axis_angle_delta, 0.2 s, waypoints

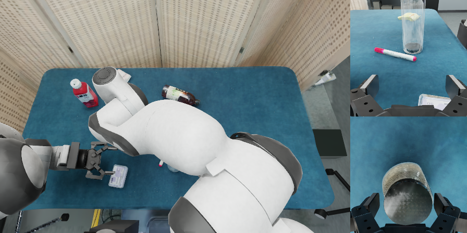R 499 182 101, -1 0 -100, -45 89 0, 72. L 324 228 95, 3 -93 -36, -100 -3 0, 85. Camera 193 -20 870, 39 1 -92, 2 -100 0

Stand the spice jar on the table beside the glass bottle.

right position: 0.4 0.4 -0.2; rotation: 0.86 -0.50 -0.07 0.2; gripper: 3.1
left position: 0.0 0.0 0.0; rotation: 0.99 0.06 -0.15 0.9
